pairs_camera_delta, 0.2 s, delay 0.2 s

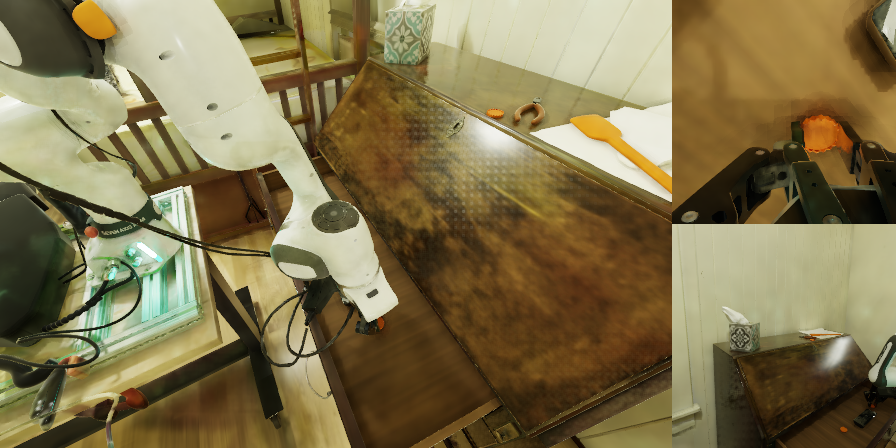R 94 226 633, 28 70 66, 31 -72 63, 31. Camera 536, -9 -69 -72

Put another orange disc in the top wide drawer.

position x=-2 y=+7 z=+0 rotation rx=-1.0 ry=+0.5 rz=-0.3 grip=+25
